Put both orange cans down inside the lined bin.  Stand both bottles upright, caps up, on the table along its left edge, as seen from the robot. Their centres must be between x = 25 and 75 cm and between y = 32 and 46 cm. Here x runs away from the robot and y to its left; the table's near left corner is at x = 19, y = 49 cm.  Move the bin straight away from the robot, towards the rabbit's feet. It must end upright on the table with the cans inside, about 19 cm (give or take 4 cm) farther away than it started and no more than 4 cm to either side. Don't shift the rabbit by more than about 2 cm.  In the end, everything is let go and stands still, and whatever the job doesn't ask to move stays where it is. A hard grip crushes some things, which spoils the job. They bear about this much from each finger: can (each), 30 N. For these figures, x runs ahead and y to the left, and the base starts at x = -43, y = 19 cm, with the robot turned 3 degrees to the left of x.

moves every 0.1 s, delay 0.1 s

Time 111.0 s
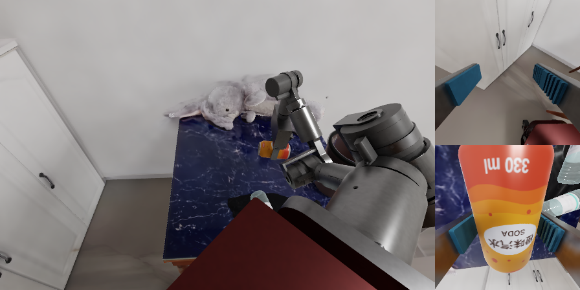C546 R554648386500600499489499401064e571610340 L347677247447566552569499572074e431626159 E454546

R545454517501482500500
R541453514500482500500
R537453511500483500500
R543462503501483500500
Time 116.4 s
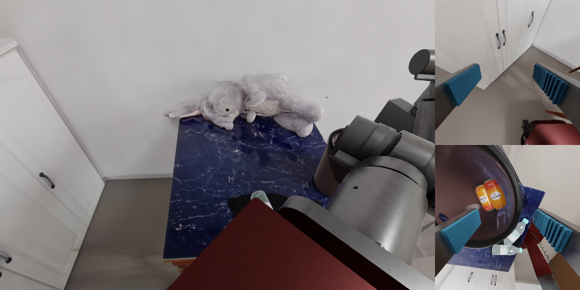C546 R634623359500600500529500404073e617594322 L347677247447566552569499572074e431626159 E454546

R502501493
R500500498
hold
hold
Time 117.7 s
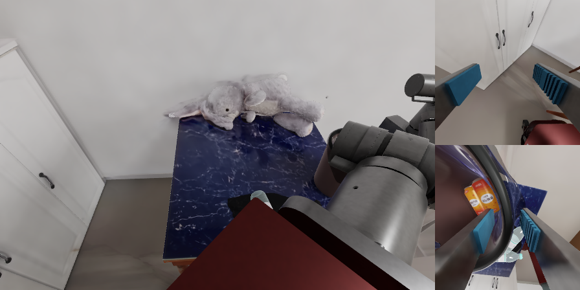C546 R635635356499600500527501404035e618599310 L347677247447566552569499572074e431626159 E454546

R500501501500500500482e504496495
R500500500500500500486e504497495
R500500499500500500490
R500500500500500500491
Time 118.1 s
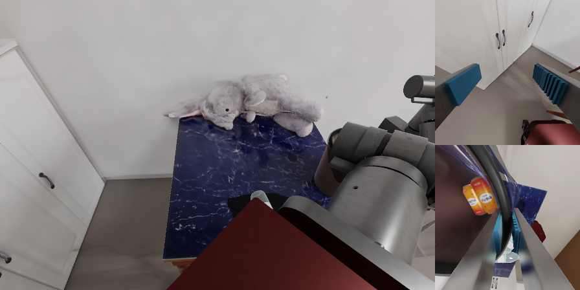C546 R635636355500600500528500404010e619598309 L347677247447566552569499572074e431626159 E454546

R500500500500500500495
R500500500500500500495
R500495503500500500495
R499489506
R498490517
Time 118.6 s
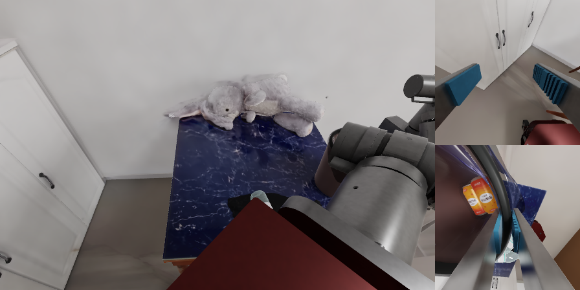C546 R635635356500600499527499404010e620597310 L347677247447566552569499572074e431626159 E454546

R498492527
R497495539e507479522
R496498548e505475527
R495499550
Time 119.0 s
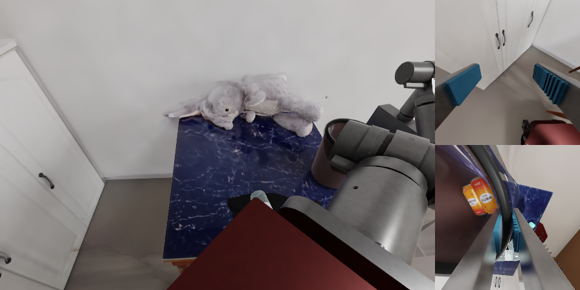C546 R634632369500600499527499404010e621590318 L347677247447566552569499572074e431626159 E454546

R495498551
R496498547
R496498542
R497499530
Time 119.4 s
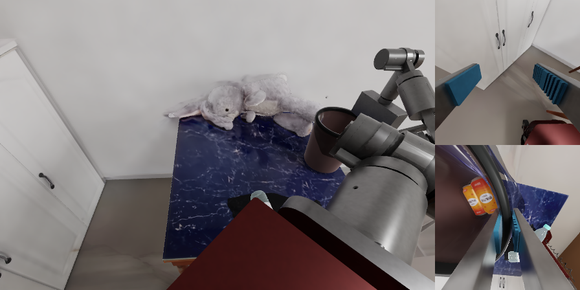C546 R632633390500600499527499404010e620578332 L347677247447566552569499572074e431626159 E454546

R499500519
R499504513
R498507511
R499508507
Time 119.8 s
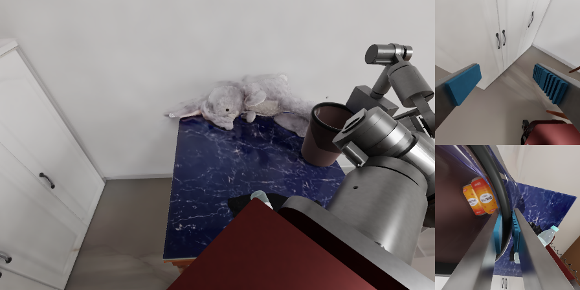C546 R631634398500600499527499404010e618573338 L347677247447566552569499572074e431626159 E454546

R499507505
R499504503
hold
hold
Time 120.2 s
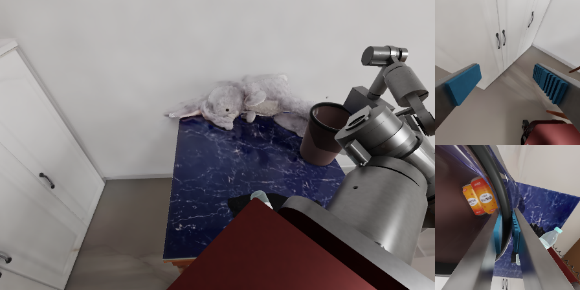C546 R631636400500600500527500404010e616573340 L347677247447566552569499572074e431626159 E454546

hold
R500500500500500500540
R500499500500500500540
R500494500500500500540
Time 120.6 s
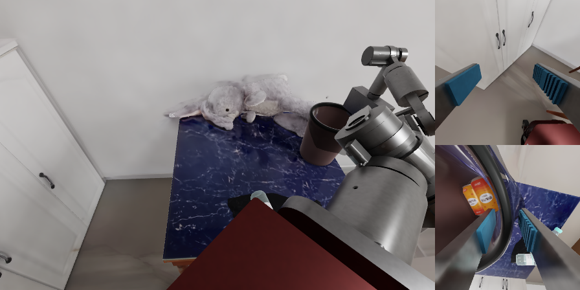C546 R631636400500600500527500404040e616572340 L347677247447566552569499572074e431626159 E454546

R500490500500500500525
R499478499500500500508
R498468497
R492474492
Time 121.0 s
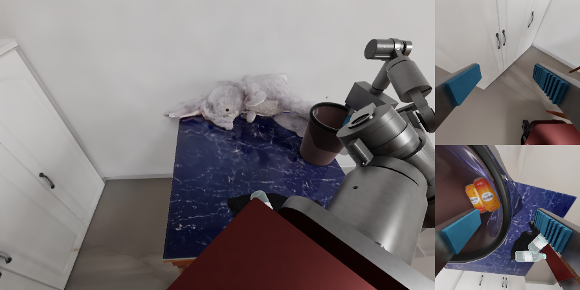C546 R630631400500600499527499404073e616571340 L347677247447566552569499572074e431626159 E454546

R486483486
R479497475500501501500
R471508467500502502500
R465515460499506506500
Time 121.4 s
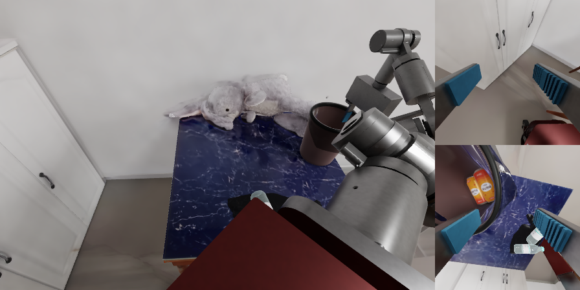C546 R622623392499600501526502403073e618576335 L347677247447566552569499572074e431626159 E454546

R460517456499510509500
R462521454499512510500
R466525453499513511500
R472529451500513512500
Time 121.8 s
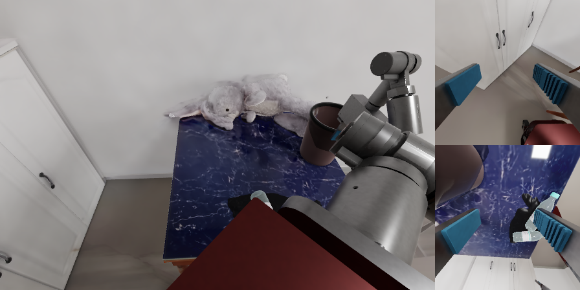C546 R606631373486599502510503401073e612597325 L347677247446566552569499572074e431626159 E454546

R477533450500513512500e486537446
R484536450499514512500e489529435
R490538450499513511500
R494540451499512510500
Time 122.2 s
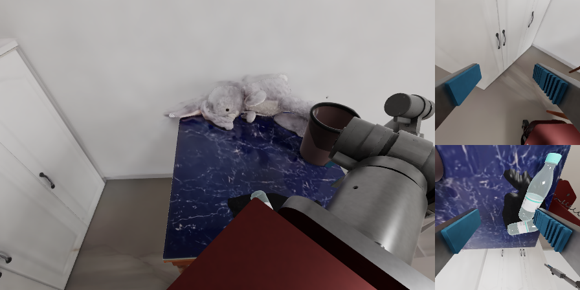C546 R598645352469595506489503401073e605612302 L347677247447566552569499572074e431626159 E454546

R497540453499511509500e483507431
R500534462499507506500e493496438
R502527468499504503500
R502518479
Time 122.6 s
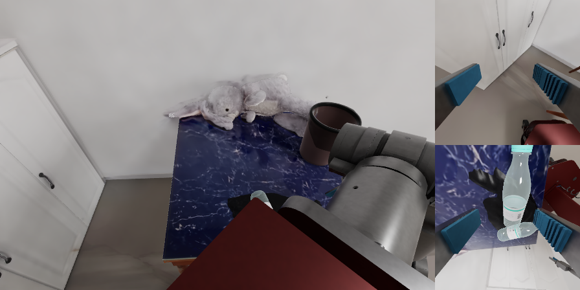C546 R597659335460591510477500403073e598616278 L347677247446566552569499572074e431626159 E454546

R501511487e506488476
R500505494e507490484
R500501497
hold
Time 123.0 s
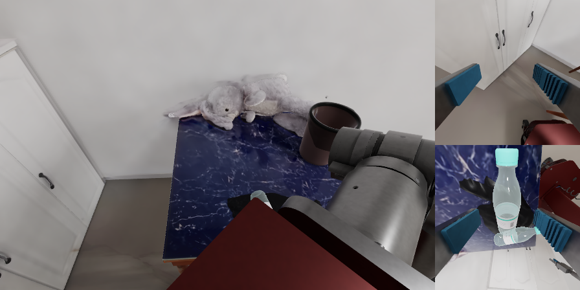C546 R598664329460591511475500403073e599613268 L347677247447566552569499572074e431626159 E454546

hold
R498505501
R496509501
R492519502e501495489
R488528503500501500500e501494487
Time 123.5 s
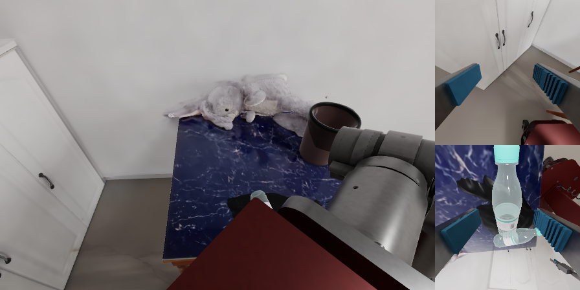C546 R596668330459591511475500403073e598613268 L347677247446566552569499572074e431626159 E454546

R488529502
R487528503
R491519503e502497495
R494511502e509491494
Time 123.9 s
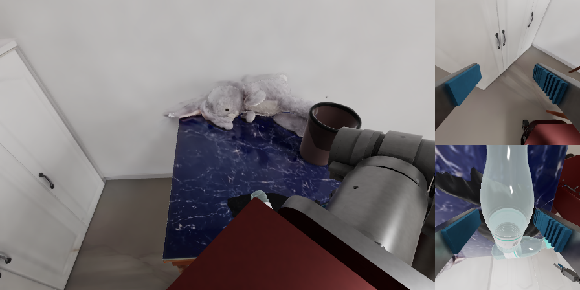C546 R591680331459591511474500404073e596613265 L347677246446566552569499572074e431626159 E454546

R498508500
R498507500
R498504500
Re505496498
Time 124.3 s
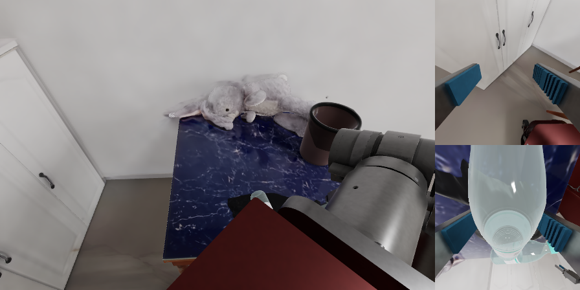C546 R590683331459591511473500404073e598611264 L347677247446566552569499572074e431626159 E454546

Re505496498
hold
hold
hold
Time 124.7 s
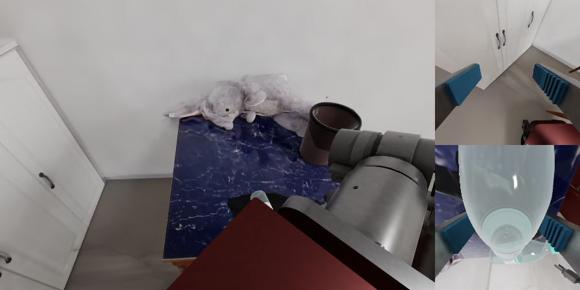C546 R589683332459590511474500403073e598611263 L347677247446566552569499572074e431626159 E454546

hold
hold
R500500501500500500495
R500501500500500500495
R500501500500500500489
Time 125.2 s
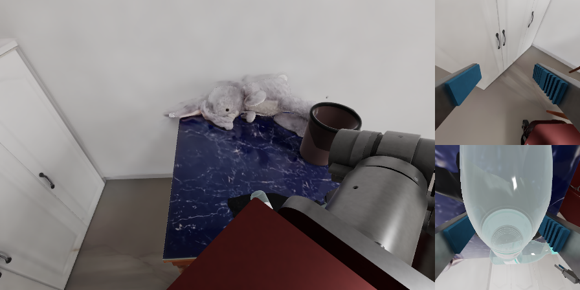C546 R589683332459590511474500404070e598611263 L347677247446566552569499572074e431626159 E454546

R500500500500500500489e504496498
R500500500500500500489e504496498
R500500500500500500495
R500494500500500500489
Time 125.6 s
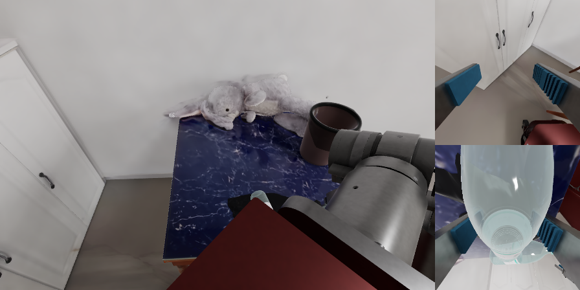C546 R589683331459590511474500404062e599610263 L347677247446566552569499572074e431626159 E454546

R500488500500500500495
R499475500500500500489
R498465500500500500495e518483494
R489457503499501500495e521483498
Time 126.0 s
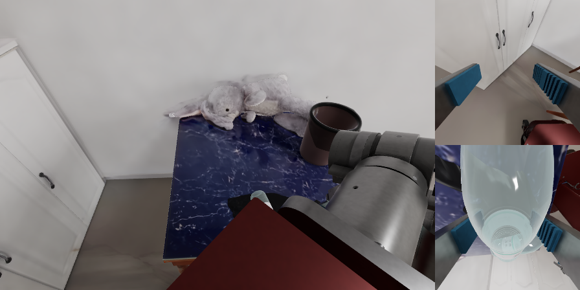C546 R588675331459590511473499404062e601608263 L347677247446566552569499572074e431626159 E454546

R480451503496503500495
R468458505489510499505
R457467508484515498500
R457479509481517499500
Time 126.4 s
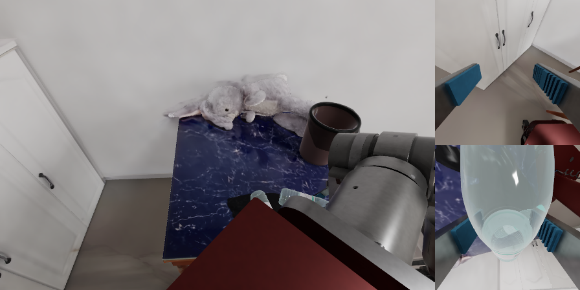C546 R581658332461592506463490408062e608604267 L347677247446566552569499572074e431626159 E454546

R459488508479519499500
R461491508479519498500e500506559
R462492507479519498500e495505555
R463493506478520499500
